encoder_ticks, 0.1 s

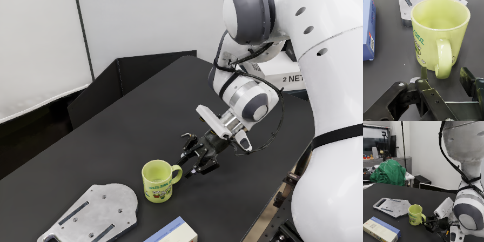R joints -37 57 -8 -106 68 112 18, 456 -194 56, 35 76 -54, 90 -44 -3, 48. Camera 58 344 851, 45 -59 -67, -80 -60 0
1630,2702,1961,838,2818,3321,2252,48

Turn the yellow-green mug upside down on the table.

1583,2768,1978,915,2802,3241,2227,49
